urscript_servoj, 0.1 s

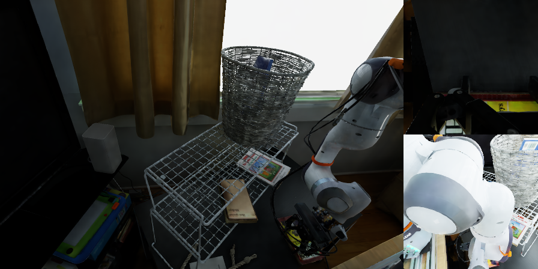R joints -28 71 3 -120 88 152 -22, 282 -56 19, 7 54 -84, 99 -11 1, 74. Camera 26 450 871, 73 -30 -61, -34 -94 5
servoj([-0.4833, 1.2356, 0.0507, -2.0976, 1.5360, 2.6447, -0.3837])
rq_move(40)

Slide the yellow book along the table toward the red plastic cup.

servoj([-0.4648, 1.2334, 0.0025, -2.0819, 1.4826, 2.6665, -0.3670])
rq_move(39)
